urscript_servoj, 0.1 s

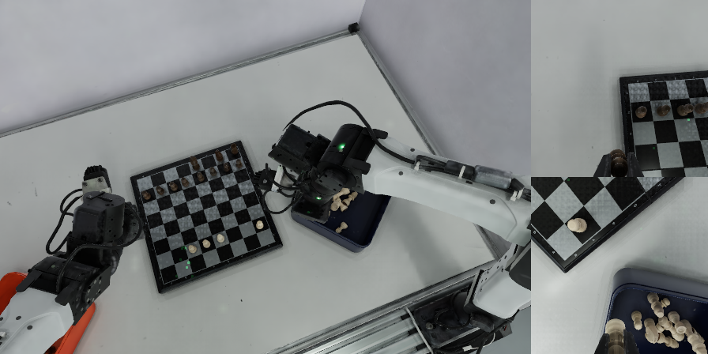R joints 37 108 87 -62 -2 -14, 300 -161 118, 8 12 -99, 79 -61 -1, 10. L joints -35 104 69 -15 -21 -23, 419 187 122, 70 -4 -72, -8 -100 -2, 11. Camera 127 -12 771, 36 -14 -92, -36 -93 0
servoj([0.6525, 1.8777, 1.5254, -1.0755, -0.0404, -0.2507]) # right
rq_move(227) # right
servoj([-0.6039, 1.8163, 1.2049, -0.2697, -0.3734, -0.4003]) # left
rq_move(225) # left

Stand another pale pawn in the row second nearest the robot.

servoj([0.6901, 1.9449, 1.5963, -1.0933, -0.0231, -0.1986]) # right
rq_move(255) # right
servoj([-0.5262, 1.6847, 1.0530, -0.1913, -0.2902, -0.3172]) # left
rq_move(255) # left
